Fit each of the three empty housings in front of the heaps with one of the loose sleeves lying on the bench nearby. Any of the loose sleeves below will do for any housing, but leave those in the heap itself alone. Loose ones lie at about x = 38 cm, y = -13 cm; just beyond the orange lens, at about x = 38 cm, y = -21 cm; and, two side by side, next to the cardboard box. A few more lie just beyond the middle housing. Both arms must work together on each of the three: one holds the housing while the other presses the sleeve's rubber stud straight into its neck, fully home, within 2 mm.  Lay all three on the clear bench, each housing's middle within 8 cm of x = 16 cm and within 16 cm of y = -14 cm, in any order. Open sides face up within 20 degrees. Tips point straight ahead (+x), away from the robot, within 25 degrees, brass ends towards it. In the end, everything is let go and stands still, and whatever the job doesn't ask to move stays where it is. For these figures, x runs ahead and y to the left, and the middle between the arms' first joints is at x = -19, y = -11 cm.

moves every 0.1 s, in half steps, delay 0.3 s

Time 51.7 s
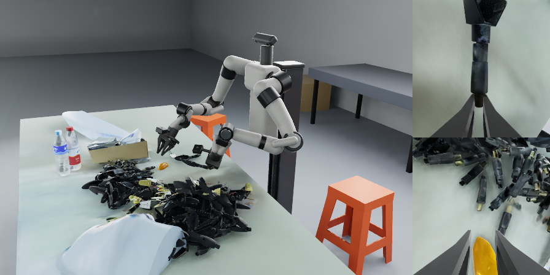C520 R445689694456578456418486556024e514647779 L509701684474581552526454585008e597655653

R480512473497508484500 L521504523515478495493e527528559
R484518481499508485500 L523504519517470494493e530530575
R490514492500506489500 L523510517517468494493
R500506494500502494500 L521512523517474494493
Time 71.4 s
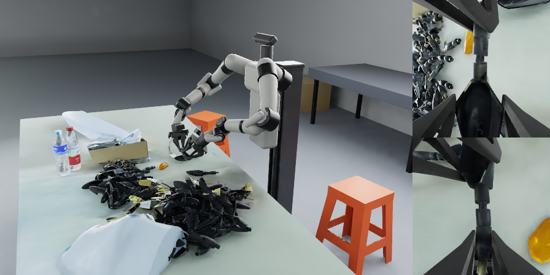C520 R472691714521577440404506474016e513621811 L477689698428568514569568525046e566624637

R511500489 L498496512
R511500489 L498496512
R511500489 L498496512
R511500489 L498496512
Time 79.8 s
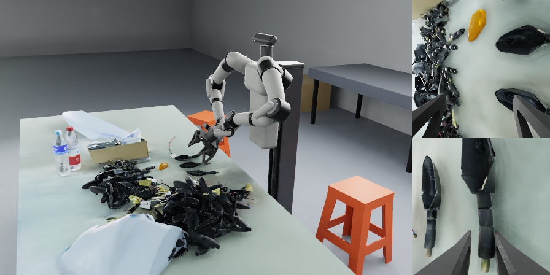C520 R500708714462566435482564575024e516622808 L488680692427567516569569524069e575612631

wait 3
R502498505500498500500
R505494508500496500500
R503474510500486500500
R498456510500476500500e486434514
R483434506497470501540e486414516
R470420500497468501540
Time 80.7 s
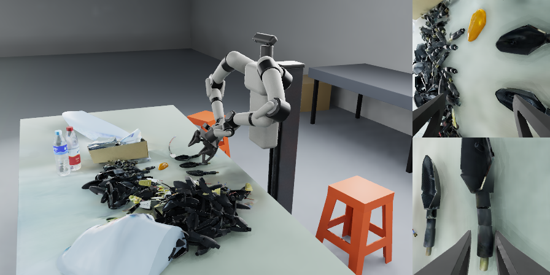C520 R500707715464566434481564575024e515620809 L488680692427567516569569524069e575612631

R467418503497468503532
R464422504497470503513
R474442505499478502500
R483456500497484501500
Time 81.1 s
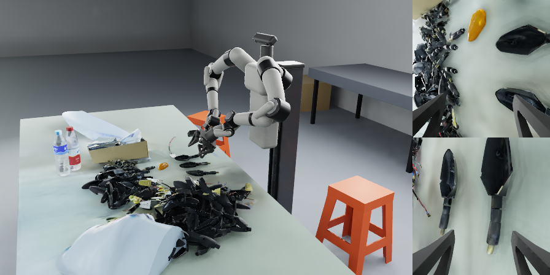C520 R498697717479567429466563570062e514605812 L488680692427567516569569524069e575612631

R498474495496492500500
R503486493
R505490491
R507492492
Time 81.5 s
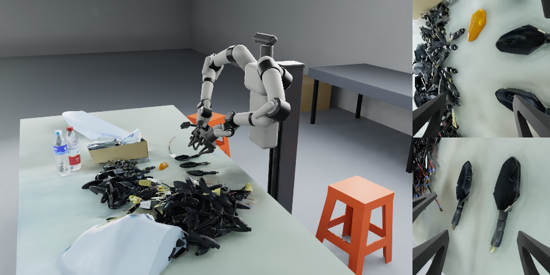C520 R492687719488567426456563564070e514595813 L488680692427567516569569524069e575612631

R507492492
R507492492
R504494495
R501496498
hold
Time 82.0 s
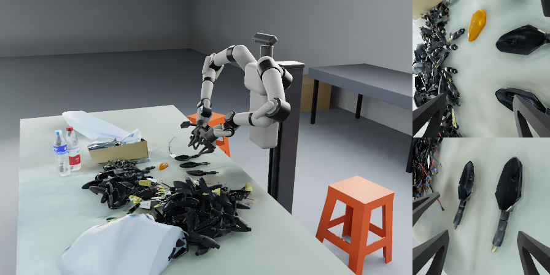C520 R493687718489566426456563564070e514594814 L488680692427567516569569524069e575612631

hold
hold
hold
hold
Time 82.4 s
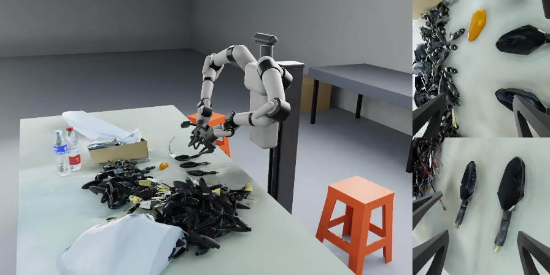C520 R493686718489566426456564563070e515594814 L488680692427567516569569524069e575612631

hold
hold
hold
hold
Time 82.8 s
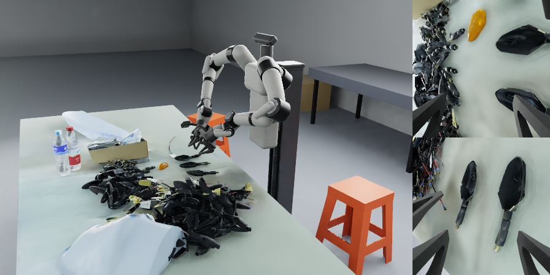C520 R493686718489566426456564563070e515594814 L488680692427567516569569524069e575612631

hold
hold
hold
hold
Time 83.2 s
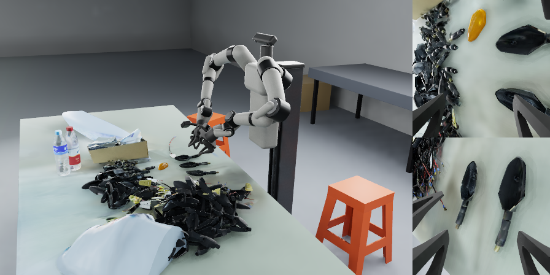C520 R493686718489566426456564563070e515594814 L488680692427567516569569524069e575612631

done
